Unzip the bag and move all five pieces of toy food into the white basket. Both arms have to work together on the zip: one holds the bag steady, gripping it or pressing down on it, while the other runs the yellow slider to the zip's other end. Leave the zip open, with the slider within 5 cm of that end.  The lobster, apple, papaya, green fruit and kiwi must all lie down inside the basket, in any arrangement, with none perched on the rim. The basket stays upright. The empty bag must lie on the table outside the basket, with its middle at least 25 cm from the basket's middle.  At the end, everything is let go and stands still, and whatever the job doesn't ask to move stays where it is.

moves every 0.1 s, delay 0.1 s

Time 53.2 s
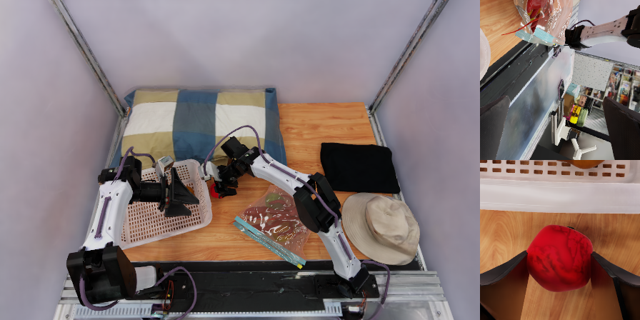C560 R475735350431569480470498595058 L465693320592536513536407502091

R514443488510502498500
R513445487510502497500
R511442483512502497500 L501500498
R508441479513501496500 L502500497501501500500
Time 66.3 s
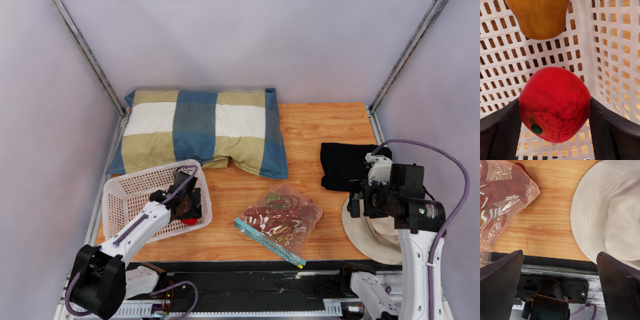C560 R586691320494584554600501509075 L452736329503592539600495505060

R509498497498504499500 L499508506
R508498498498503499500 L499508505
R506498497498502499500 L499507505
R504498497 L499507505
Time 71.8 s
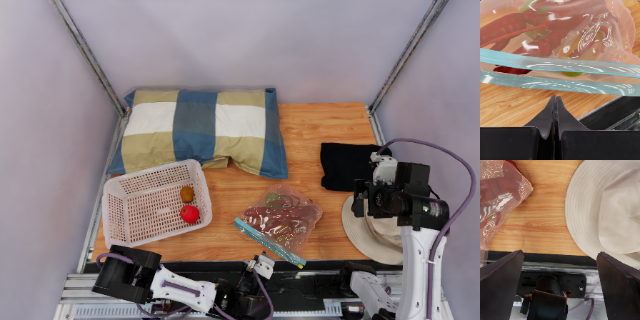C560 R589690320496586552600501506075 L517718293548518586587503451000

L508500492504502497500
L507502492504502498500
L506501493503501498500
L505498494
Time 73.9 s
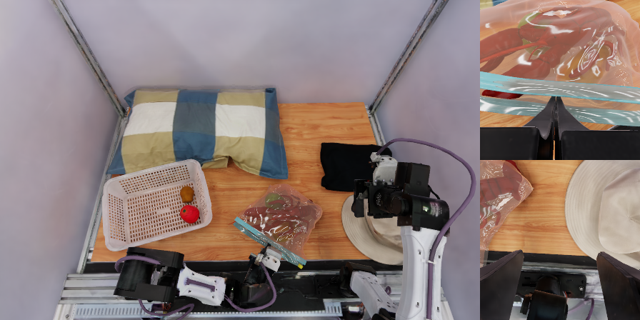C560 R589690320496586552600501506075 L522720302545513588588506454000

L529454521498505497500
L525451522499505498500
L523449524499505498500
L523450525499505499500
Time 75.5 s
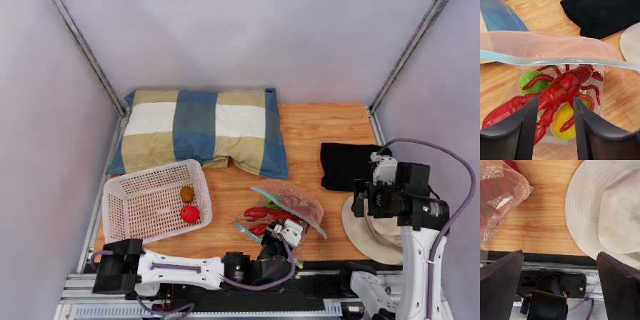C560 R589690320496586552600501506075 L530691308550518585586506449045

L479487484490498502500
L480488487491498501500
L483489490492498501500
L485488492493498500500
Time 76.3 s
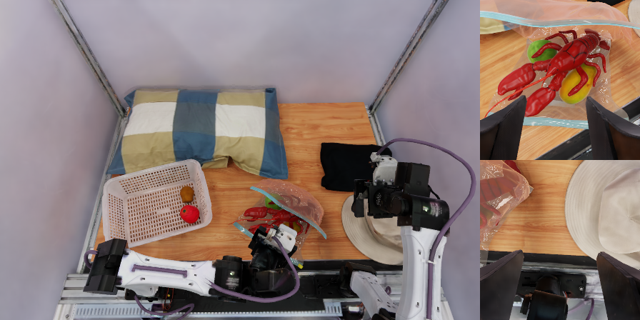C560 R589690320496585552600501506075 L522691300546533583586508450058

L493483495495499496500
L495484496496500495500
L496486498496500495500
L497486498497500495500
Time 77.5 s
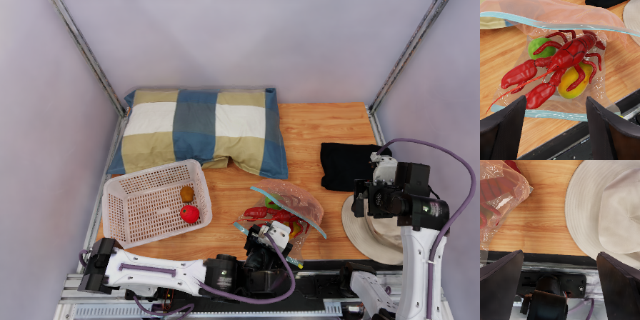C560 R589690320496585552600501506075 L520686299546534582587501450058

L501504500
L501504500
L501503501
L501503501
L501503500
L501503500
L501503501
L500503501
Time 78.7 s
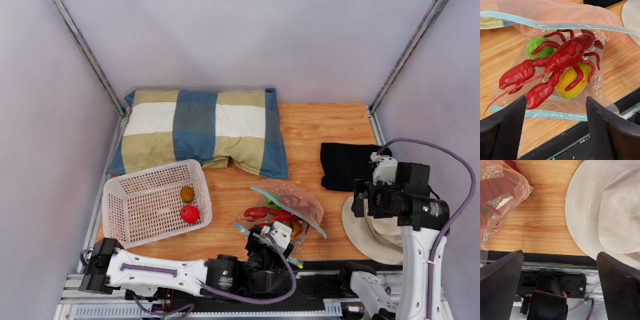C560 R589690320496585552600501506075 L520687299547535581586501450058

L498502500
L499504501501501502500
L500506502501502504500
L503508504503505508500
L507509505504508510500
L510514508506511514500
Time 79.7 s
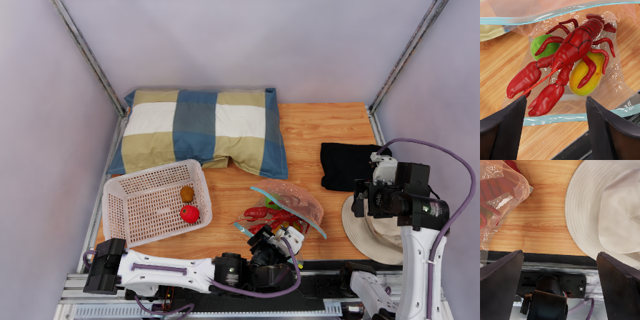C560 R589690320496585552600501506075 L522694302550539578576525439058

L515515509509517519500
L516515509509517519500
L515516509509518519500
L515516510509518519500
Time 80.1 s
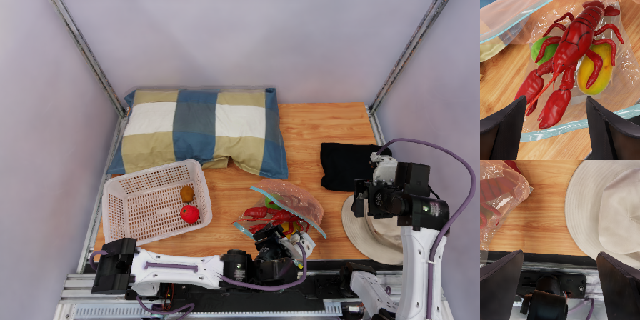C560 R589690320496585552600501506075 L526700304553544573559544432058

L514516510509518518500
L515515509509518518500
L515515509509518518500
L516515509509517518500
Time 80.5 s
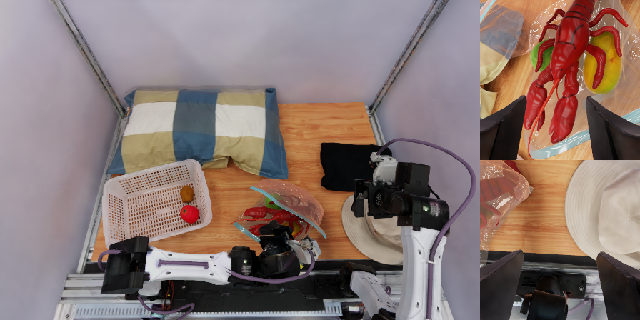C560 R589690320496585552600501506075 L529707308554549568536559428058

L516515510509517518500
L515514509508516517500
L515509509507515514500
L515504507506513510500
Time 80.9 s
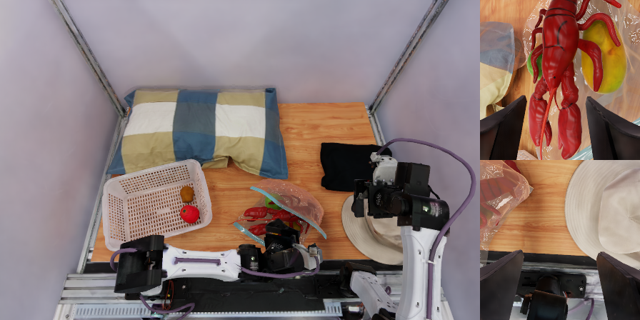C560 R589690320496585552600501506075 L531714310553556564511570430058

L514497505504510505500
L513495504503508503500
L513494505503507502500
L513495506503507503500
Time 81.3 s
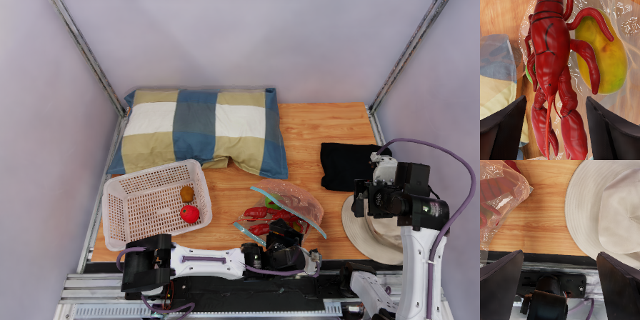C560 R589690320496585552600501506075 L532717311552559561496573432058

L513495506502506502500
L514494505502505501500
L514492505502505500500
L514489504501504498500
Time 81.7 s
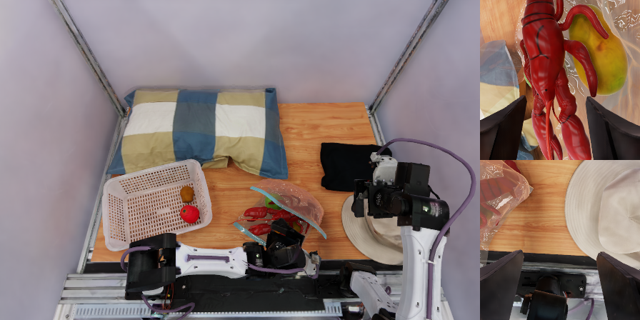C560 R589690320496585552600501506075 L533720312551562560486574435058

L514486504501502496500
L513485504500501495500
L513484503500500494500
L513484503500500494500
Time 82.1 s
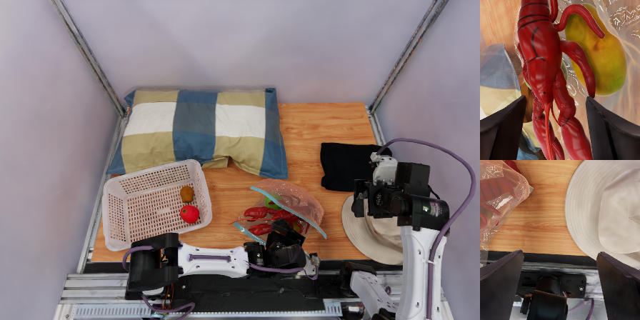C560 R589690320496585552600501506075 L533721312550563559482575436058

L513484503499500494500
L511486503499500494500
L507492502499500496500
L502498500
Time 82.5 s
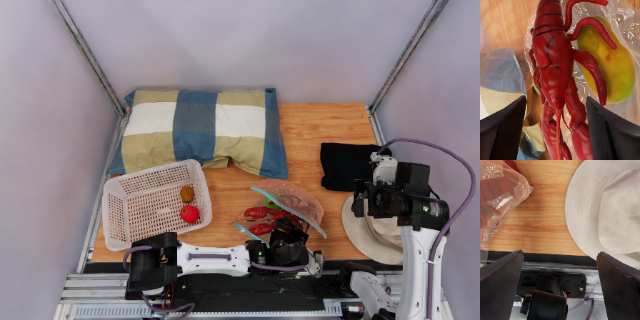C560 R589690320496585552600501506075 L536717313553561559486575436058

hold
hold
L501503503
L502505506
L504511513
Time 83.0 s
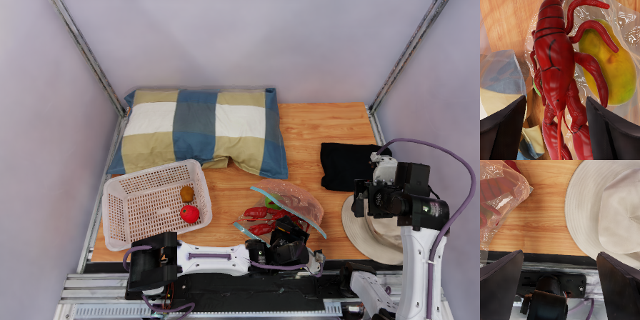C560 R589690320496585552600501506075 L536717314554560559486575435058

L505517519499500499500
L506519521
L506518519
L505515513
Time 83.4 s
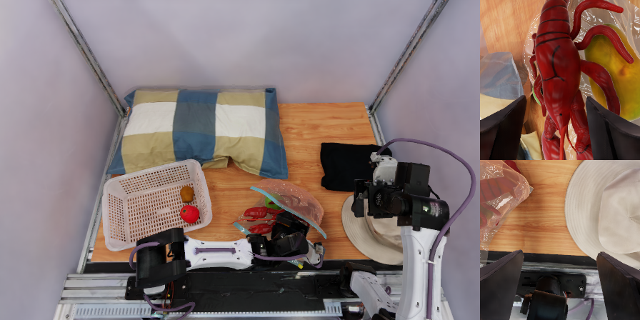C560 R589690320496585552600501506075 L538721320554560559489575434058

L504513509
L503511507
L502510507
L502511507
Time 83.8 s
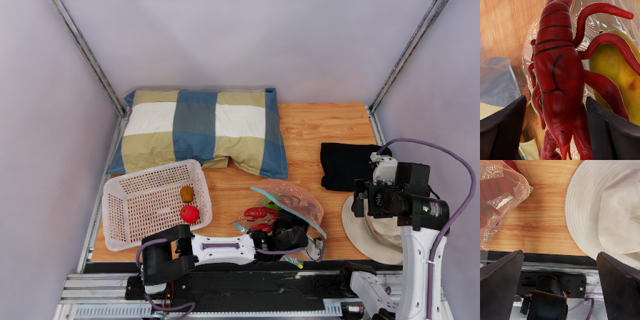C560 R589690320496585552600501506075 L539724323555560558489574434058

L501509505
L501508506
L501507506
L502506505
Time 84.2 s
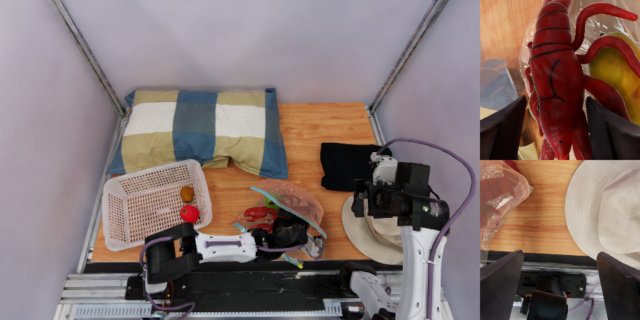C560 R589690320496585552600501506075 L540726325555560558488574434058

L501506504
L500505503
L500504502500501501460
L500504502500501501460
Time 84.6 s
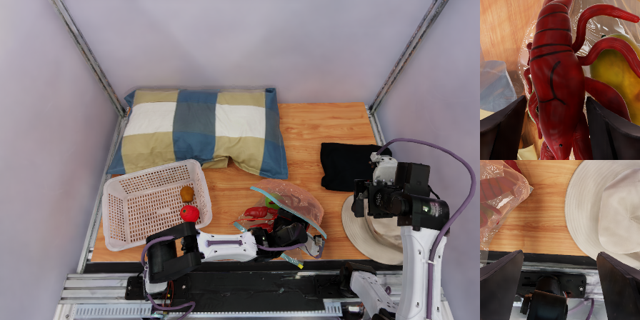C560 R589690320496585552600501506075 L540727325555560558488574434052

L499503502500501501463
L499502502500501500469
L499502501500500500469
L499502500500500500470
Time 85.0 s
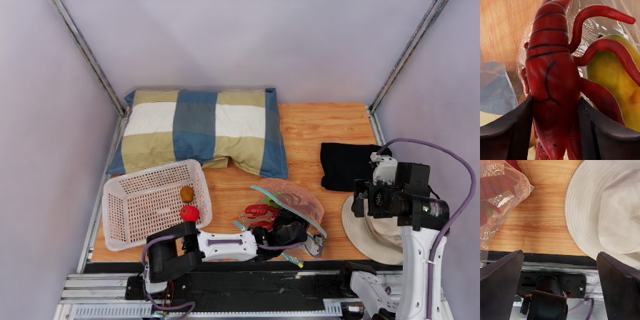C560 R589690320496585552600501506075 L541727326556560557488574434041

L499502499
L498502499
L498502499
L498502499
L498502499
L498502499
L498502499
L498502499
L498502499
L498502499
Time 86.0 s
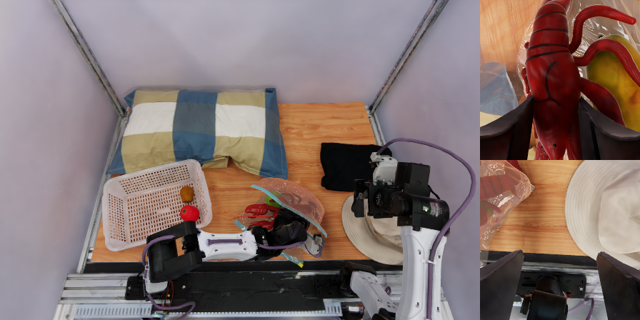C560 R589690320496585552600501506075 L541727326556560557488574434041

L498502499
L498502499
L498502499
L498502499
L498501500
L498501500
L498501500
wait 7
L499499500500501503490
L499498499501502504490
L499494499501503507490
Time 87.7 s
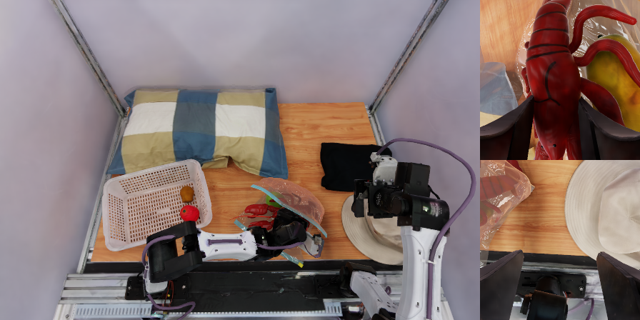C560 R589690320496585552600501506075 L540727326556560557488574434040

L499491499501504509490
L496487499502502510490
L493485499504500510490
L488482498506496508490
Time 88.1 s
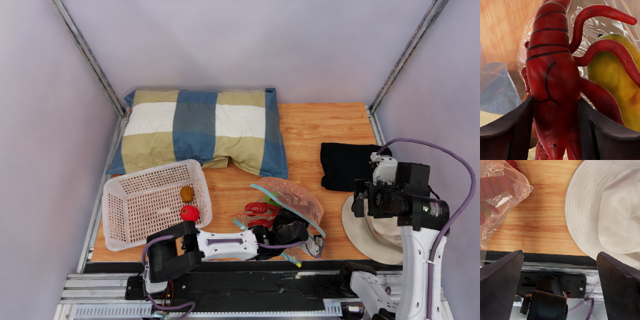C560 R589690320496585552600501506075 L540726326553563557482574435040

L484479498508492507490
L482475498509489505490
L481471499510487503490
L481468501510486501490
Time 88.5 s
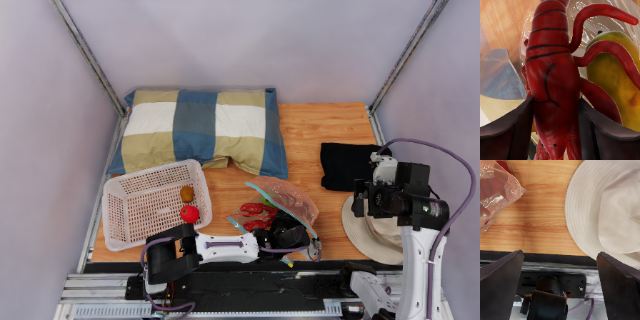C560 R589690320496585552600501506075 L535725325544564563477576439040

L482465502511485500490
L485464501508489497490
L488463500504494494490
L490458493499499489490
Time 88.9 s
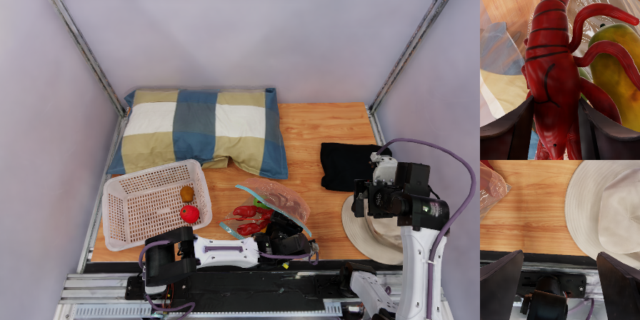C560 R589690320496585552600501506075 L529723324534563570476577441040

L490455487496501486490
L490452478494501485490
L492452470494501485490
L496458469495501488490
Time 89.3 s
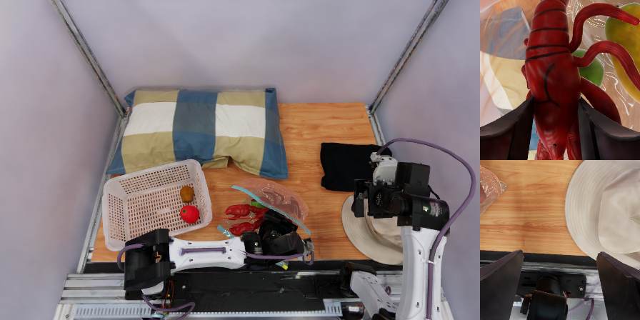C560 R589690320496585552600501506075 L524713320538563568481577440040

L498462472497500490490
L501471484498499492490
L505475493499498492490
L508474499500497490490
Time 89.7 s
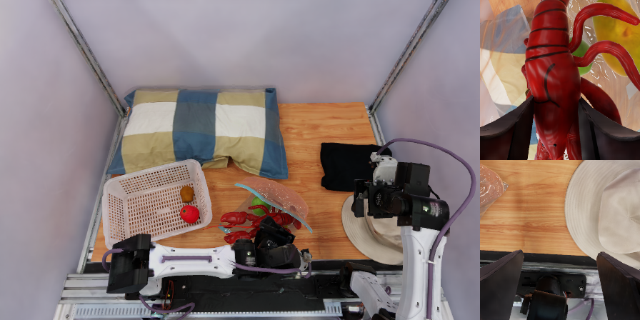C560 R589690320496585552600501506075 L521708312540565565480575437040

L510473500500497489490
L511472501501497488490
L512472501501498488490
L511476501501498489490
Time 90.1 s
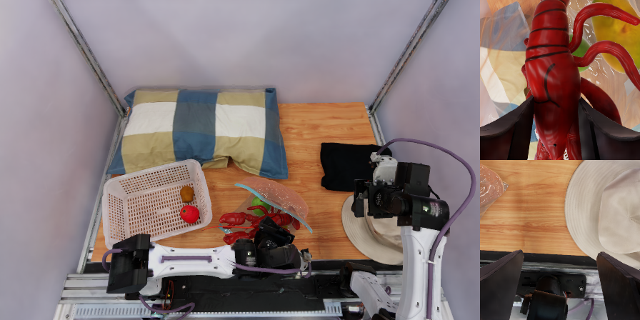C560 R589690320496585552600501506075 L521707312540565565481575436040

L507482501501499492490
L505490501501499495490
L503496500
L502499500
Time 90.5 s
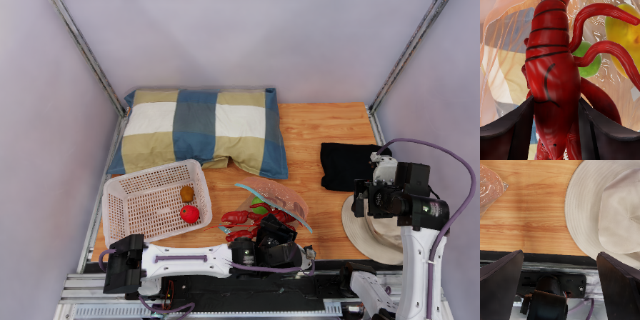C560 R589690320496585552600501506075 L523702312544562565488576437040

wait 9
L500502500
L500502500
hold
hold
hold
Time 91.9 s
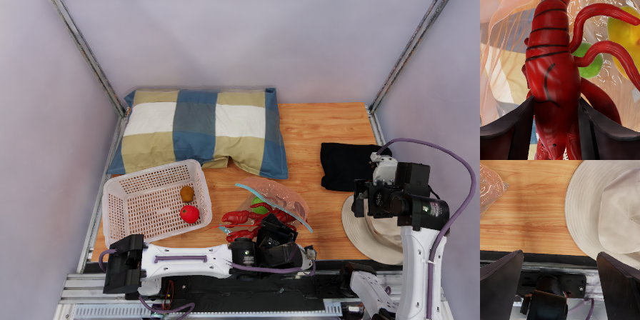C560 R589690320496585552600501506075 L523701312544561566489577437040

L500503499
L499504497
L497507493
L495509490
L490512484
L484516480
L474515475
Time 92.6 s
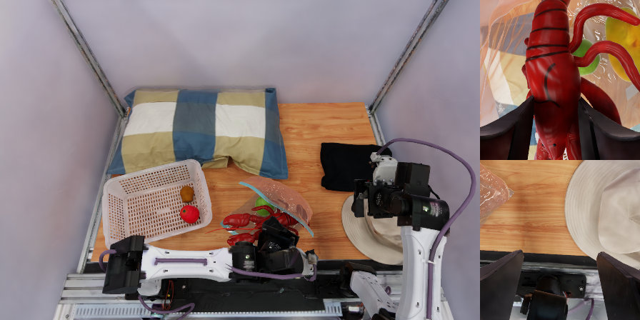C560 R589690320496585552600501506075 L524702309546560566489577437040

L466510472
L455500477499497500490
L445496483499495499490
L451500493500494501490
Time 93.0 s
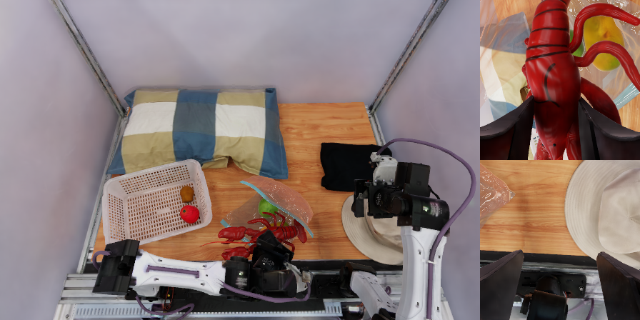C560 R589690320496585552600501506075 L519703299549559564490577437040

L449504504499492501490
L447509511498491501490
L445512514497492501490
L444510519497491498490
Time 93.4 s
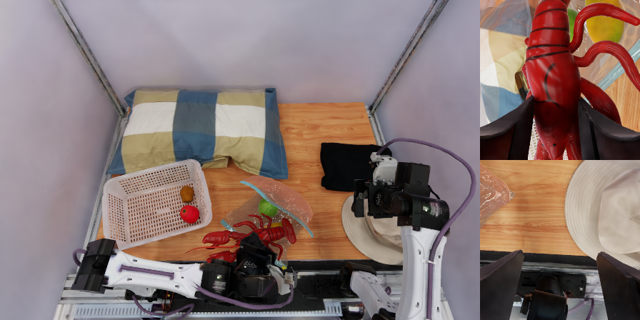C560 R589690320496585552600501506075 L508700298550558565497576435040

L446510524496490496490
L445515527495490496490
L458517520495493498490
L462517517494495498490
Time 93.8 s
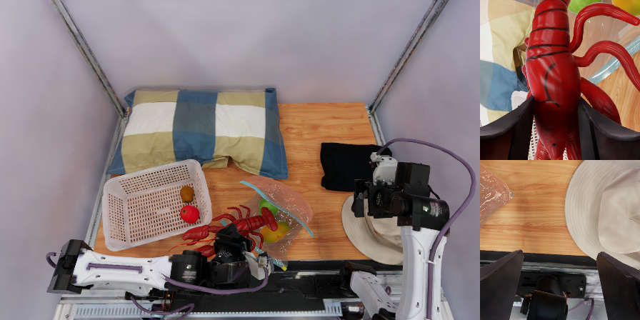C560 R589690320496585552600501506075 L493698305548554569512574434040

L464519516493496497490
L459521519492495496490
L466519514493497497490
L470518513493499497490
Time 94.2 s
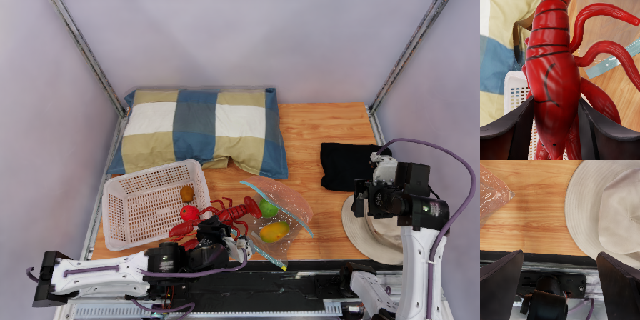C560 R589690320496585552600501506075 L481699312546553572526569433040

L471520513492500497490
L464522517491499496490
L472520511492501497490
L477519508492503496490
